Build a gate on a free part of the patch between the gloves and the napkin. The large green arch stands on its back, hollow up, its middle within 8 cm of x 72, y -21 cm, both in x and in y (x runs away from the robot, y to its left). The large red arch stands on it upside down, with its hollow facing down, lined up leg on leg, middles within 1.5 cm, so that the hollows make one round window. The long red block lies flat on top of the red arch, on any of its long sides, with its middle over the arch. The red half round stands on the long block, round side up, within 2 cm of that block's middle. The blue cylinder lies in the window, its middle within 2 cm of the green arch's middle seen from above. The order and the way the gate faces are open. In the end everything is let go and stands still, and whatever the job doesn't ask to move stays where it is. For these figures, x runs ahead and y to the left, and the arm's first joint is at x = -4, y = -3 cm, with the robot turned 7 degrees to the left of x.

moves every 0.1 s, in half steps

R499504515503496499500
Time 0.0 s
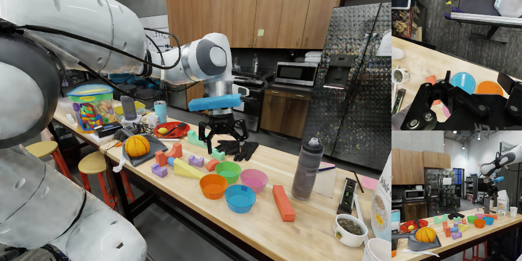C527 R519592371506594466409519536088e438517303

R499508530504492500500
R497518558509484500500
R495524580512476499500
R496524573511478501500
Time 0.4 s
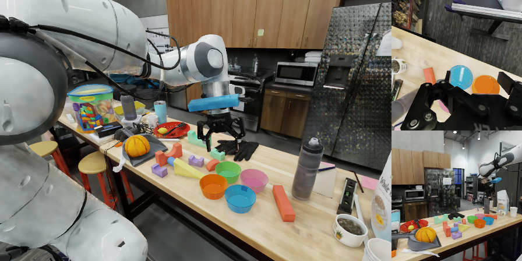C527 R518594378509595469406519530088e439517304

R494526577511478501500
R496526582513476502500
R497528591514472502500
R497522572512478503500
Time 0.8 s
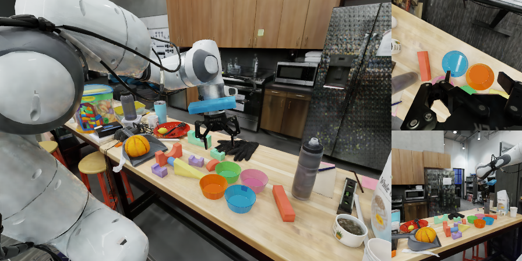C527 R517598390513596476404518519088e441517308

R495520575512478503475
R498520583514476504475
R497522594515472505478
R499518577511476505487
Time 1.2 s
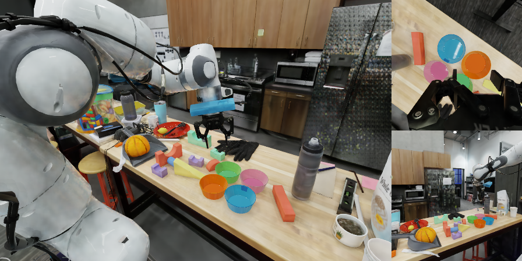C527 R516602401514598484402516509064e444516311

R498520579511476505500
R499520586511474505500
R497524596514472504500
R498518579511478505500
